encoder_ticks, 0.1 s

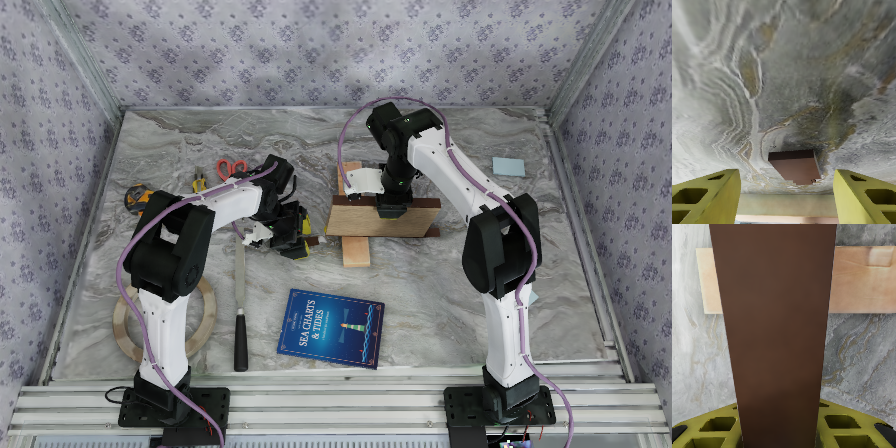R joints 25 122 112 -77 -7 -67, 374 -102 127, -1 13 -99, 100 5 0, 22. L joints -25 120 77 -36 27 -116, 351 69 18, -2 -48 -88, 100 -1 -1, 45. Camera -144 3 971, 49 0 -87, 0 -100 0
2334,3436,3320,1177,1971,1291,22,1763,3410,2928,1639,2354,733,45

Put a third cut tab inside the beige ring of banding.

2334,3436,3320,1177,1971,1291,0,1759,3420,2927,1655,2340,724,45
